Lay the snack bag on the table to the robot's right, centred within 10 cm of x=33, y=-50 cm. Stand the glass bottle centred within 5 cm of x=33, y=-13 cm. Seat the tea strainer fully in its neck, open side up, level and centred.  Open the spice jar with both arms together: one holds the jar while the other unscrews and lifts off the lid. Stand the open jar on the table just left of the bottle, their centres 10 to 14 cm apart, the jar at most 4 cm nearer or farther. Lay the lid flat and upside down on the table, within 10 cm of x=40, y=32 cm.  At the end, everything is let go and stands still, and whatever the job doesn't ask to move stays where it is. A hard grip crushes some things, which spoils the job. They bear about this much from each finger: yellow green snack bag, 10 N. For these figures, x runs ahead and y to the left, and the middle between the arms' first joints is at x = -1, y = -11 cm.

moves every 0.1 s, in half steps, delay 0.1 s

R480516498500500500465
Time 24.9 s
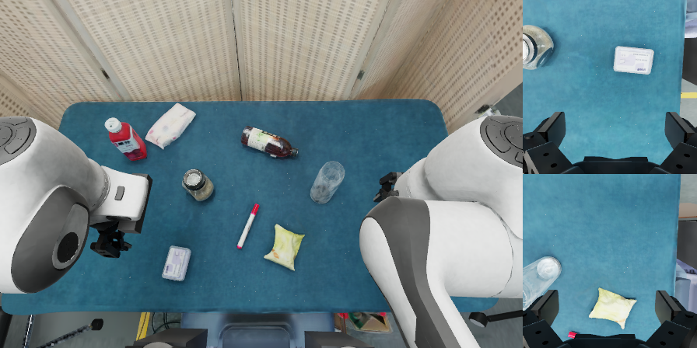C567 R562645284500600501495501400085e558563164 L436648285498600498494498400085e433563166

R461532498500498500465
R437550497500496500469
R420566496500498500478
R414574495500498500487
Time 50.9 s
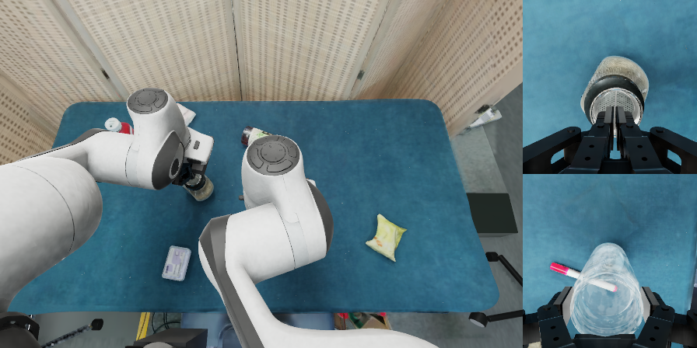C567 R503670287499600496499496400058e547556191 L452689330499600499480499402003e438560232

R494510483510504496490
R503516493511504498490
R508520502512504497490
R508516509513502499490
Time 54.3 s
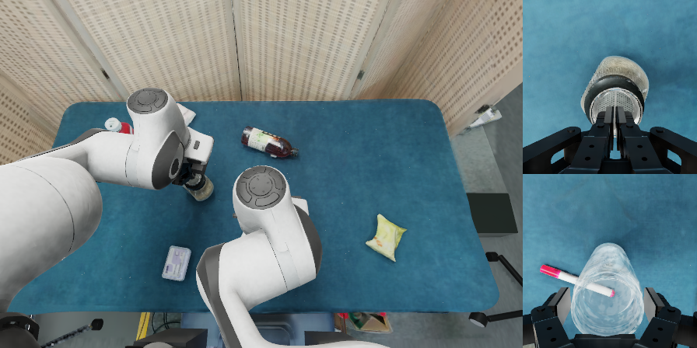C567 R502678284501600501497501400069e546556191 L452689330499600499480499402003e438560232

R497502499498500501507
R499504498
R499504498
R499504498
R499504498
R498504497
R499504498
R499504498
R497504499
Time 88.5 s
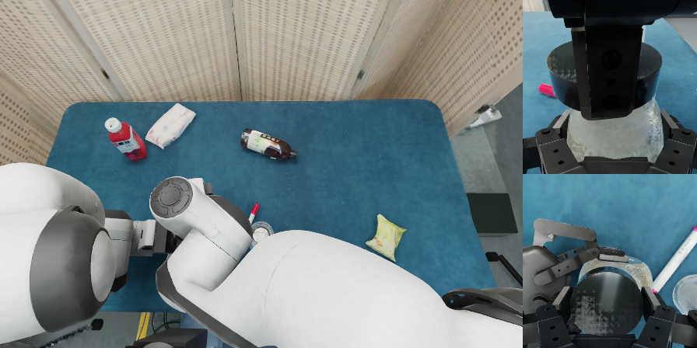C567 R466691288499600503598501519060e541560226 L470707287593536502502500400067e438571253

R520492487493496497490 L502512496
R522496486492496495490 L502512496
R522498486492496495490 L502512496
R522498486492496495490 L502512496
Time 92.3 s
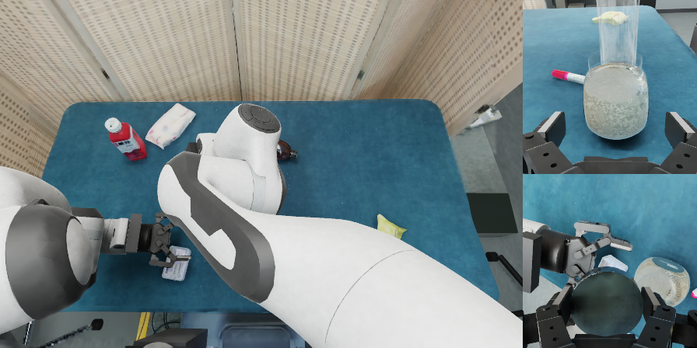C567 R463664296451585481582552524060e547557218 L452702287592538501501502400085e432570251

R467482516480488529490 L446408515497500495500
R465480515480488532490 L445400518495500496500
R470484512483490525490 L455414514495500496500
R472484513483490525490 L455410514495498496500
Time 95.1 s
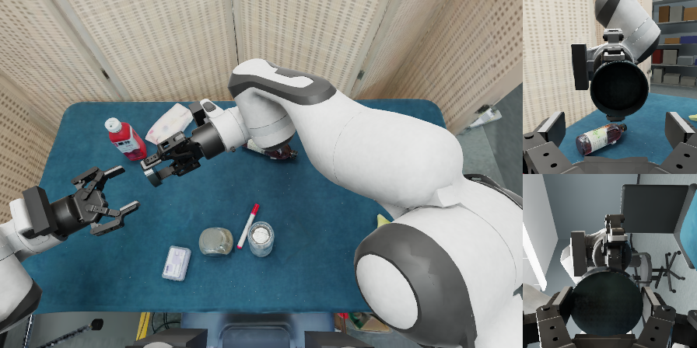C567 R442644311415501447501600500060e552580261 L431648307586503551551503414085e420556207

R502504499 L505480485497494492500
R503504501 L503482486499496494500
R503504498 L504482488499496494500
R502502496 L504482488499496494500
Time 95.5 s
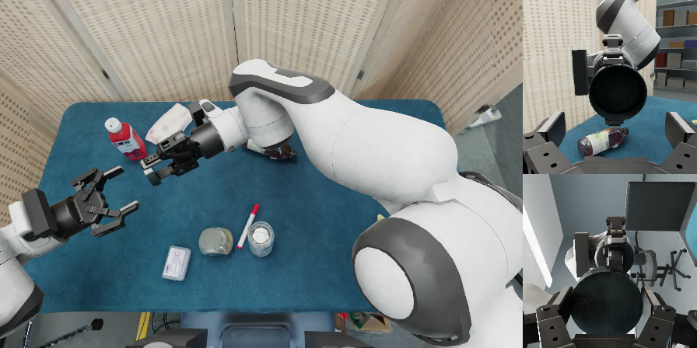C567 R442644312416499446499600499060e553582262 L431647307585502553553502415085e420556205

L504484488
L504488491
L501492494
L501496497
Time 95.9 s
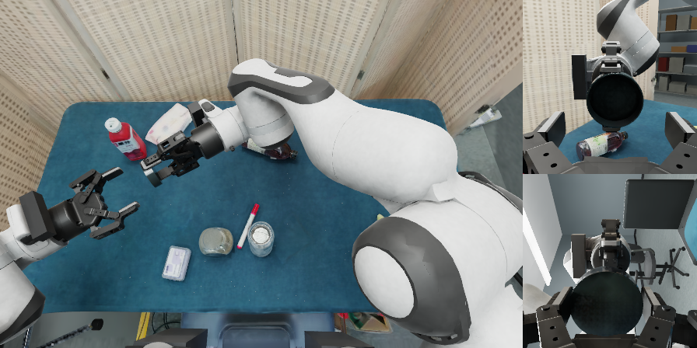C567 R442644311417500445500600499060e553582262 L431645305584500555555500416085e420556202

hold
L498504501
L498506501
L498506501
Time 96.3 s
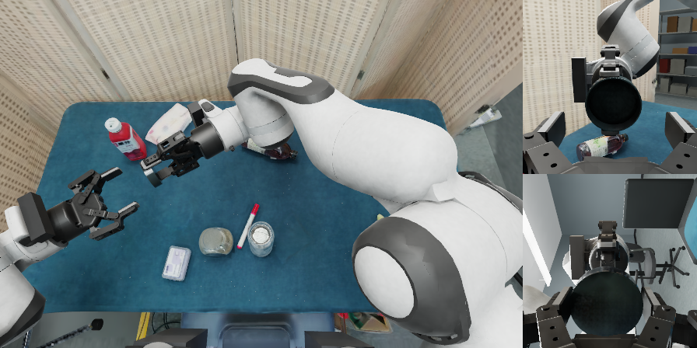C567 R442644311417500445500600499060e553582262 L431644305584499555555500416085e420556200

L498506501
L498506501
L498506501
L498506501
L498506501
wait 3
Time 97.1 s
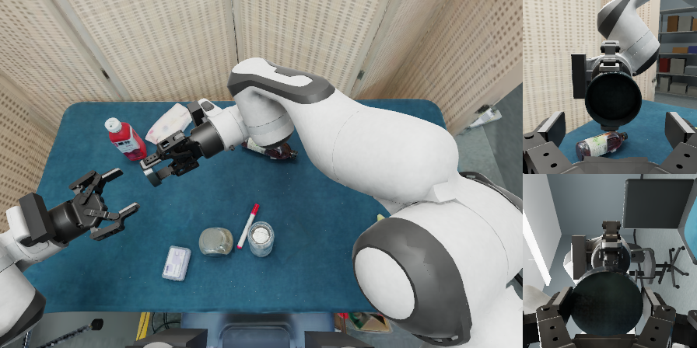C567 R442644311417500445501600499060e553582262 L431645305584500555555500416085e420556201

R502504499
R502504499
hold
L503498498
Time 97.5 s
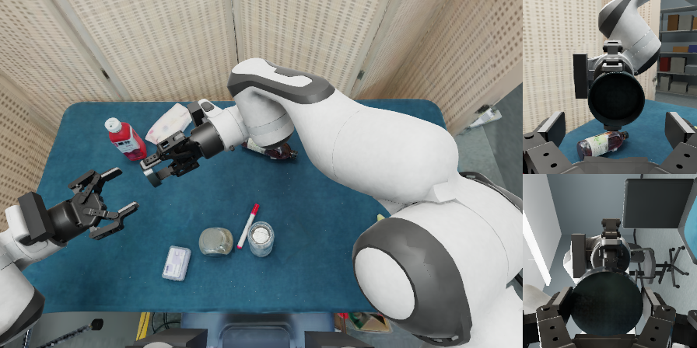C567 R442644311417500445501600499060e553582262 L431645305584500555555500416085e420556201

L503498498
L503498498
L503498498
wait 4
L518498510
L531496519
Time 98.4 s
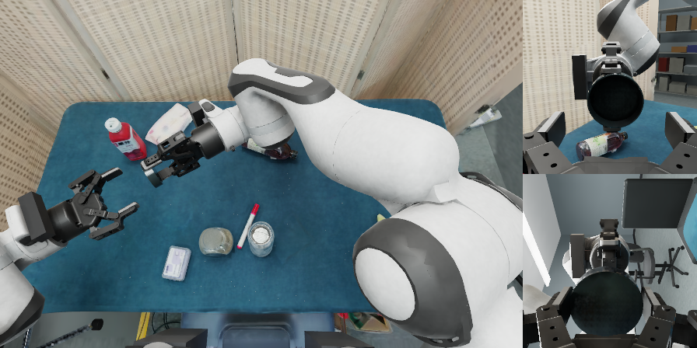C567 R442644311417500445501600499060e553582262 L431645305584500554554500416085e420556202

L535494523
L533496526500498500493
L528500525498496501493
L522500524498494501495
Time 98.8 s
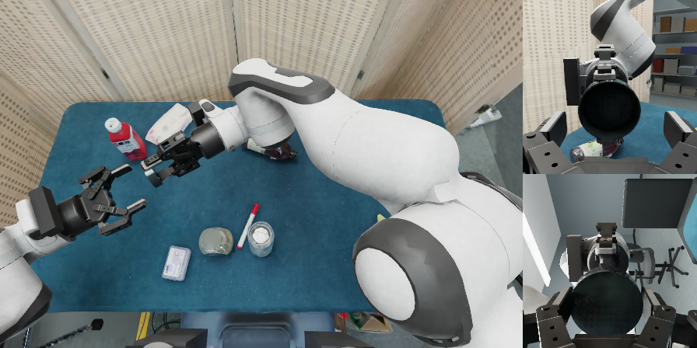C567 R442644311417500445501600499060e553582262 L436644307586499552552501414080e420555202

L513502520498492501500
L512502519498492501500
L512502519498492501500
L513502518498492501500
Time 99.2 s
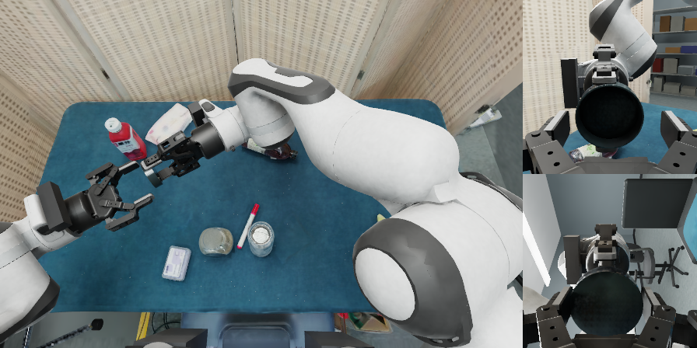C567 R442644311416500445501600499060e553582262 L439644309586500552552501414078e421555203

L514502519498494501500
L511502514498494501500
L506502513498494501500
L500502512498492501500
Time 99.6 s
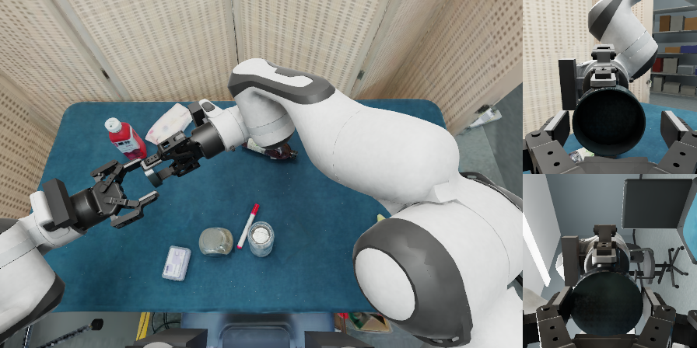C567 R442644311416500445501600499060e553582262 L442644310586500551551501414078e421555203

L497502511500492500500
L496502509500492500500
L498502508498492501460
L499502506498494501460
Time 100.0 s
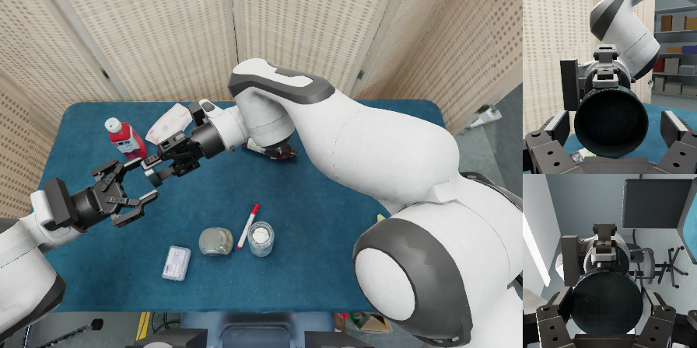C567 R442644311416500445501600499060e553582262 L441644311585500553553501415075e421555203

L503500501500496500460
L503496498499498498460
L503494498502498499460
L503494498502498499460
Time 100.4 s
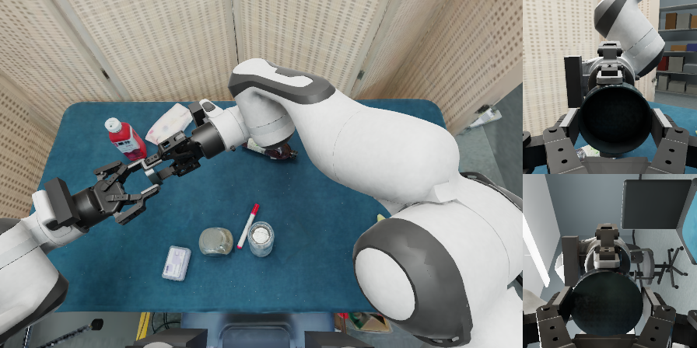C567 R442644311416501445501600499060e553582262 L441645312584501554554500416060e421555203

L502494499502500499460
L502494499
L502494499
L502496499
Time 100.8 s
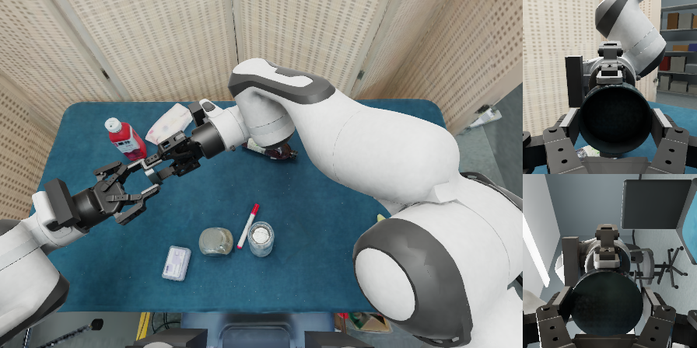C567 R442644311416501445501600499060e553582262 L441645312584501555555501416060e421555202

L502496499
L502496499
L502496499
L502496499
L503496498
L502496499
L502496499
L502496499
L502496499
R497500499498500501525 L502496499
R497500499498500501525 L502496499
R497500499498500501525 L502496499
R499500503498502501518
